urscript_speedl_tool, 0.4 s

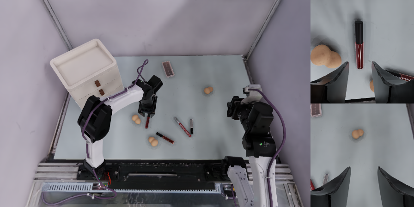R 324 697 412, 0 31 95, 100 0 0, 43. L -61 889 465, 4 98 19, 99 -1 -16, 35. Camera 949, -2 86 51, 100 2 0

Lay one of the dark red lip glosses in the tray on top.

speedl(in_tool([0.000, 0.001, -0.001, 0.00, 0.00, 0.00]), a=5) # right
rq_move(129) # right
speedl(in_tool([-0.001, 0.000, 0.000, 0.00, 0.00, 0.00]), a=5) # left
rq_move(151) # left
